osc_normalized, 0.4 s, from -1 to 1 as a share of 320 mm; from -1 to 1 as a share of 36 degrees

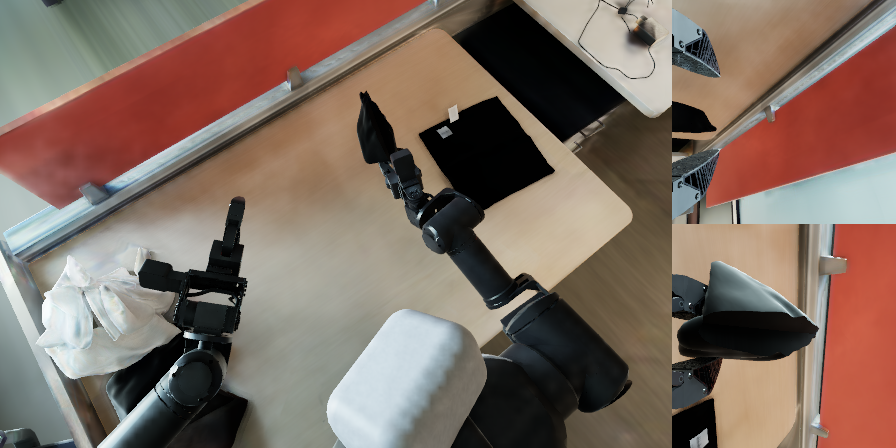R 547 -422 126, 80 -38 -47, -32 -92 22, 31. L 536 23 352, 74 -53 -42, 17 -45 88, 73. Camera 160 47 1130, 29 -20 -94, -58 -81 0

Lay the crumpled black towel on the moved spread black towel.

[-0.289, -0.462, -0.089, -0.271, 0.133, -0.312, 1.00, 0.000, 0.000, 0.000, 0.000, 0.000, 0.000, -0.59]
